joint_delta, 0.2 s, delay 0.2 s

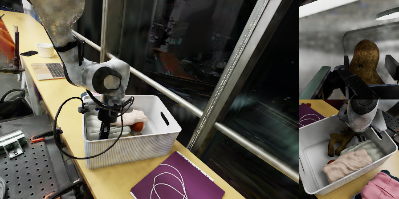R joints 8 29 -5 -126 -18 136 46, 468 -19 53, -27 -26 -93, 41 84 -36, 61. Camera 292 -411 548, 60 63 -49, 78 -58 21

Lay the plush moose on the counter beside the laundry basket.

R499507493487491525507501
